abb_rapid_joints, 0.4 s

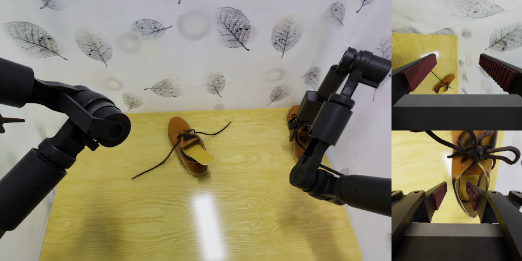R joints -51 103 144 -106 -28 128 -24, 470 -368 73, -5 2 -100, -17 -99 -1, 43. L joints -25 104 -125 -114 103 143 -17, 415 430 397, 53 -2 -85, 85 -1 53, 86. Camera -5 27 892, 54 -2 -84, -5 -100 0
T_ROB_R: MoveAbsJ [-51.0,102.8,144.2,-105.6,-27.7,128.3,-24.5], vmax, fine, tool0;
T_ROB_R: g_MoveTo 42.5;
T_ROB_L: MoveAbsJ [-24.8,104.0,-125.0,-114.0,103.0,143.3,-17.1], vmax, fine, tool0;
T_ROB_L: g_MoveTo 85.6;

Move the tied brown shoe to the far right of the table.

T_ROB_R: MoveAbsJ [-54.7,102.3,141.8,-105.0,-22.9,126.9,-21.1], vmax, fine, tool0;
T_ROB_R: g_MoveTo 43.6;
